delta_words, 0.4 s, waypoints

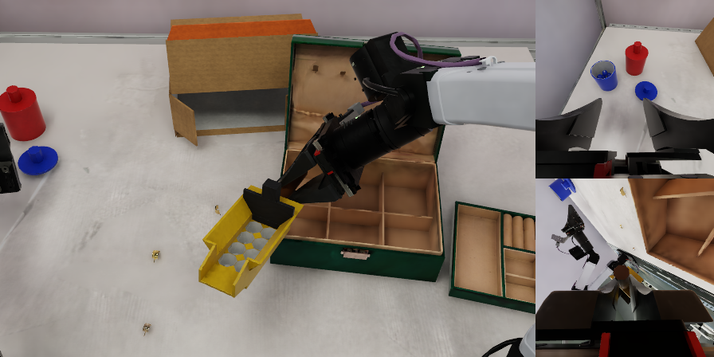R 22 564 491, -78 62 -2, 57 69 -44, 18. L -416 627 605, -17 24 96, 98 2 17, 78. Camera 699, 1 74 67, 100 -1 0

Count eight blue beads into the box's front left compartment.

R right 0 close 13 L left 34 down 7 away 12 tipaway 3 cw 11 tipleft 2 open 4
